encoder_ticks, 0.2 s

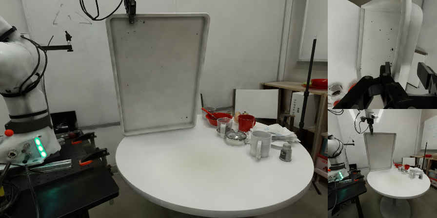R joints -28 -31 8 -125 37 94 -10, 421 14 599, 20 50 -84, 17 83 53, 45. Camera 63 -800 459, 50 82 -28, 84 -53 -5
1732,1693,2134,623,2469,3116,1939,45

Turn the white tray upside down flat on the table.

1719,1625,2158,578,2445,3151,1977,44
